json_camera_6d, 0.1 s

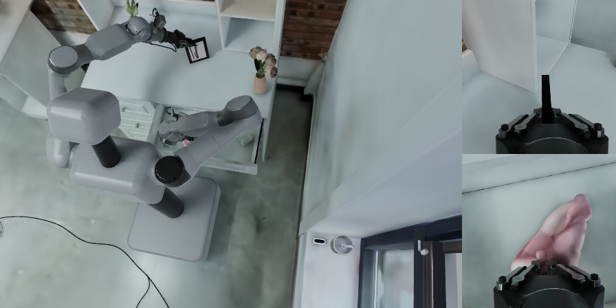R -199 -84 1622, 19 6 98, 92 34 -20, 10. L -178 -545 1565, 76 0 65, 29 89 -34, 13. Camera 1764, -7 -34 -94
{"right": {"position": [-0.199, -0.084, 1.622], "rotation": [0.348, -0.937, -0.011, 0.919, 0.343, -0.196], "gripper": 0.010}, "left": {"position": [-0.178, -0.545, 1.565], "rotation": [0.583, -0.449, -0.677, 0.294, 0.894, -0.340], "gripper": 0.013}}

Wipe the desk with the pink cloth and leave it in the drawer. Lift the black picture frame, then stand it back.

{"right": {"position": [-0.199, -0.084, 1.622], "rotation": [0.348, -0.937, -0.011, 0.919, 0.343, -0.195], "gripper": 0.049}, "left": {"position": [-0.178, -0.545, 1.566], "rotation": [0.584, -0.449, -0.677, 0.294, 0.894, -0.339], "gripper": 0.048}}
